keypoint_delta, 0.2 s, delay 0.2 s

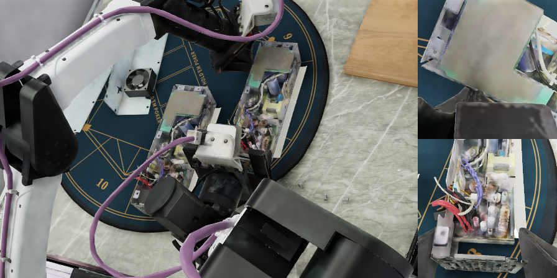R -146 652 345, 28 20 94, 96 -1 -28, 68. L -131 658 522, 61 79 5, 11 -2 -99, 0. Camera 701, -27 83 48, 95 31 0

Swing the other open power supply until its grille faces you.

R499500500483500506520499494 L499497502499500505498499505
